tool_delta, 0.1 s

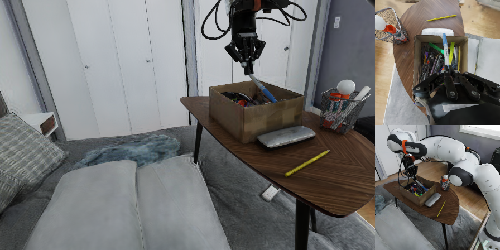R 178 146 683, 11 94 -34, -93 -2 -36, 7. Camera 319, -2 42 91, 100 5 0

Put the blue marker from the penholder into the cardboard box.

R481504504500495504493
